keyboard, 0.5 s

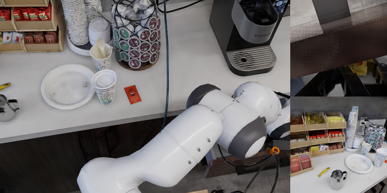R 523 1254 588, -1 100 -1, -100 -1 9, 35. Camera 1107, 0 83 55, 100 0 0

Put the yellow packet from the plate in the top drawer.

> x35
